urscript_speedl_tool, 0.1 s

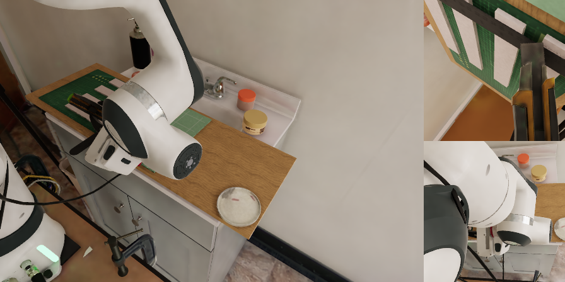R -248 431 524, -67 27 69, -46 58 -68, 31. Camera 533, 5 70 72, 100 -7 0

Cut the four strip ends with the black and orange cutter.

speedl(in_tool([-0.020, 0.033, -0.007, 0.00, 0.00, 0.00]), a=5)
rq_move(217)
